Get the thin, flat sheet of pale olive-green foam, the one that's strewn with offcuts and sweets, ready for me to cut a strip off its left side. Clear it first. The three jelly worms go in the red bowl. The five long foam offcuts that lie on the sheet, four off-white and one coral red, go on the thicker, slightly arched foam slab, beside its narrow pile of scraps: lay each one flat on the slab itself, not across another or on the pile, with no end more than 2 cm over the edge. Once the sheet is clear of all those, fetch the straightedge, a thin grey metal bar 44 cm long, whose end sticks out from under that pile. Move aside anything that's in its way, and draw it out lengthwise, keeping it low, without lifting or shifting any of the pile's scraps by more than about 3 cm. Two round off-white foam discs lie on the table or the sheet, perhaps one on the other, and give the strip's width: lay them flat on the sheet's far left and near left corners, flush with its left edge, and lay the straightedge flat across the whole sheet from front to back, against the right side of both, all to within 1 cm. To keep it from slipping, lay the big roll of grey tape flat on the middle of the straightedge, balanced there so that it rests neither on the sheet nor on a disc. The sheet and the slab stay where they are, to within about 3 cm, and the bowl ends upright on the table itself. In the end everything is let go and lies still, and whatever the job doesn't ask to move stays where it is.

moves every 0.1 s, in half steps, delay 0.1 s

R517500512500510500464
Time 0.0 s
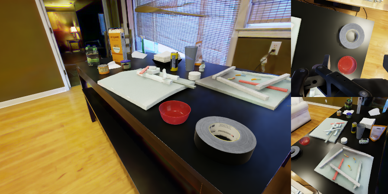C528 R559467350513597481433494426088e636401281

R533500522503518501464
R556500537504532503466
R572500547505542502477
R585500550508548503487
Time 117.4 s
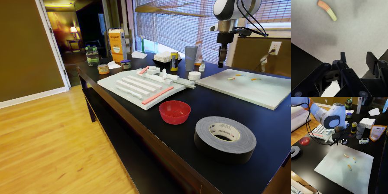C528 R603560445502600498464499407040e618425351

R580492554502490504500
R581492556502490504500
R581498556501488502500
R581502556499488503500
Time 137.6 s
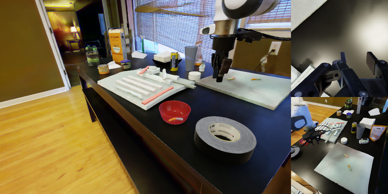C528 R575559393502600500492500400040e612408325

R576496554500492504500
R574496555500492504500
R572496560500492504500
R573498562500492504500
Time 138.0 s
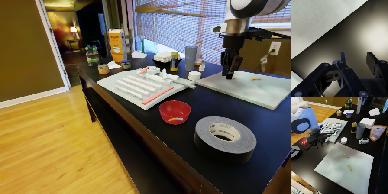C528 R589559399502600500494500400040e615408327

R572500565497494504500
R574502564497494504500
R574506564496494504500
R574510564495492503500
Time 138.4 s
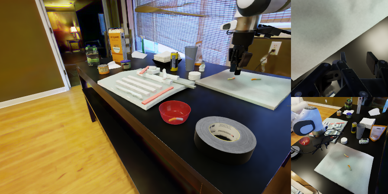C528 R601557407502600502494502400040e619408328

R575514566495492503500
R575514566495492503500
R575516566494492505500
R577516567494494505500
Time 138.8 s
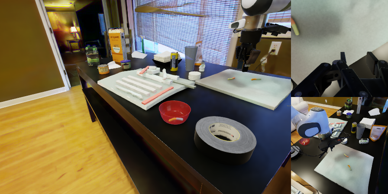C528 R613556414502600502496502400040e622409331

R577516567494494505500
R577516567496492504500
R576518567496492504500
R576518567496492504500
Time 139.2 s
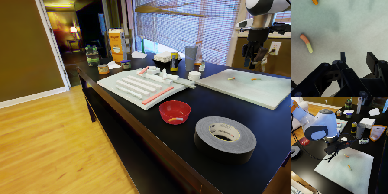C528 R626556421502600502496502400040e625411335

R576518567494492505500
R576522567494492505500
R578524568494494505500
R576528567496494504500
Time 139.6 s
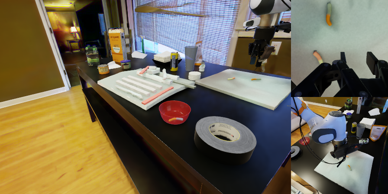C528 R639556429503600502498502400040e629414339

R551528553496494506500
R541536547495494507500
R532540542495494507500
R531540540495494507500
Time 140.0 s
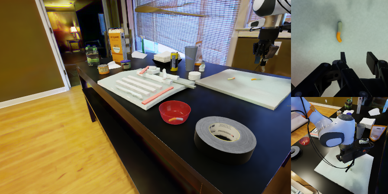C528 R648557435503600501498501400040e632418344

R530540539496494506500
R526538534496494506500
R521534530496494506500
R516532528497494508500
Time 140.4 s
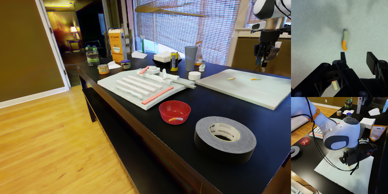C528 R653560438504600501498501400040e633421347

R514530524497494508500
R508526521497494508500
R504530518495494507500
R502534517495494507500
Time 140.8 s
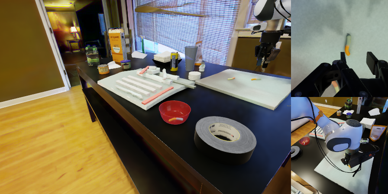C528 R656562439503600501499501400040e634423349

R499534516497494508500
R498530514497496508500
R498526514497496508500
R498522514497496508500
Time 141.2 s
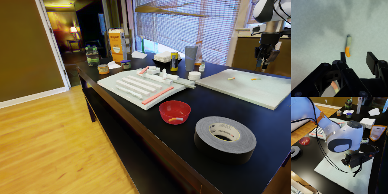C528 R656563440503600500499500400040e635424350

R498520514499496507500
R498520514497496508500
R499520512498496505500
R497514508498496505500
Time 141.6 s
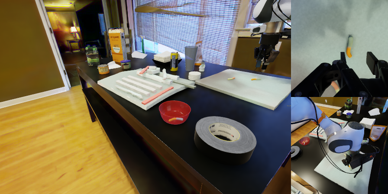C528 R656565441502600500500500400040e635425351

R496508506
R496502502
R497496499
R498496496
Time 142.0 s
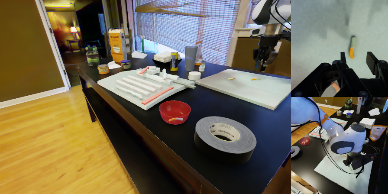C528 R656567442500600500501500400040e636427353

R498496496
R500496496
R500496496
R500496496
R500496496
R500496496
R500496496
R500496496
R500496496
R500496496
R500496496
R500498496
R500500496
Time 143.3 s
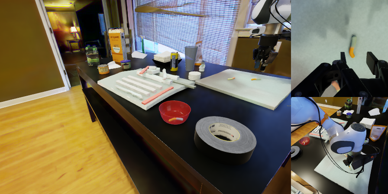C528 R656566442500600500501500400040e636427353

hold
hold
hold
hold
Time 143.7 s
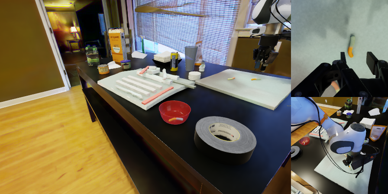C528 R655566441500600499501499400040e636427352

hold
R496498500499484498500
R490494498499466498500
R487494495499452498500
R484496495500444500500
R483498493500442500500
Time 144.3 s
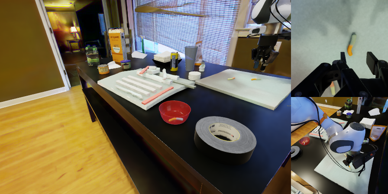C528 R654566441500600499516499401040e636426352

R487500491500442500500
R488500493501444497500
R488500495502448499500
R490500498502456499500
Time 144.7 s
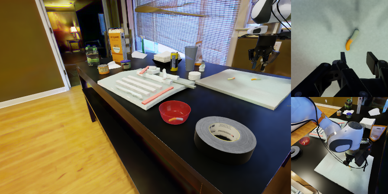C528 R652566440499600498543499410040e637425351

R493500499504464498500
R496502502504472498500
R497502504504476498500
R498504505504480498500
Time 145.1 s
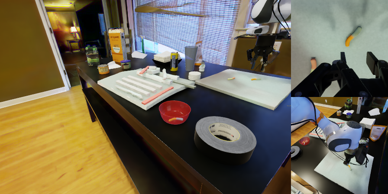C528 R650565439499600498557499418040e638425350

R498504505504482498500
R498504505504486498500
R499506507504488498500
R501504506504492498500
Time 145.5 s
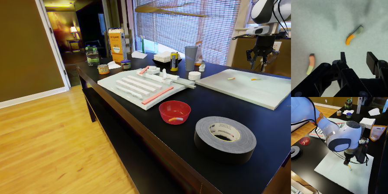C528 R650566438500600498563498422040e638425350

R502504508504494498500
R502504508504494500500
R502504508504496500500
R502504508
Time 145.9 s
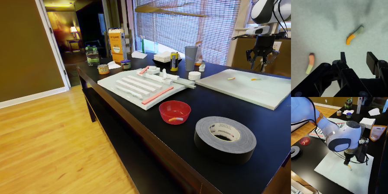C528 R649566439500600498564499423040e638425350

R503504505
R500504504
R499504503
R499504503
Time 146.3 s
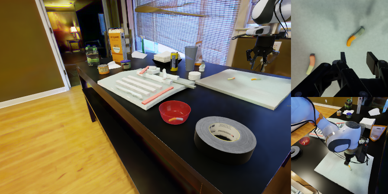C528 R650566439500600499565500424040e639425350

hold
hold
hold
hold
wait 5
